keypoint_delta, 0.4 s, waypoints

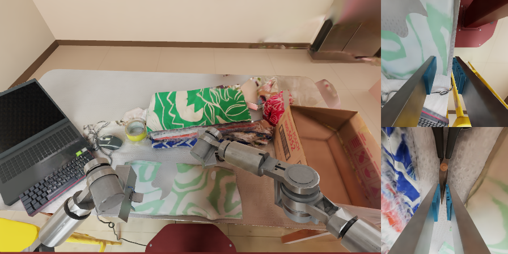R 53 734 402, -5 96 28, 16 28 -95, 9. L -205 670 174, 0 100 1, -3 1 -100, 25. Base. Head 0 53. Camera 756, 0 79 61, 100 0 0

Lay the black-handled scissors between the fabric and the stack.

R500500500496495516501505487 L499501499500500495500500504 E500500
